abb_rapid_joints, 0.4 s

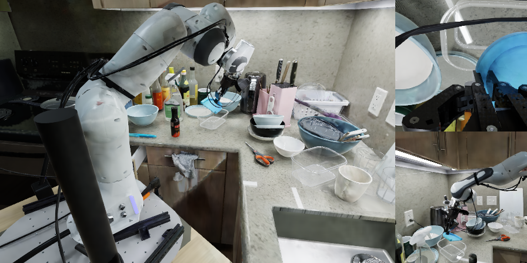R joints -19 48 37 -81 1 124 -95, 714 190 132, -4 44 -90, -98 -19 -5, 13. Camera -192 -524 544, 64 61 -47, 69 -72 0
MoveAbsJ [-19.4,47.6,36.7,-81.1,1.1,124.4,-94.5], vmax, fine, tool0;
g_MoveTo 12.6;

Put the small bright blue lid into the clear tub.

MoveAbsJ [-18.4,52.6,35.7,-80.9,-0.5,128.6,-95.5], vmax, fine, tool0;
g_MoveTo 0.0;
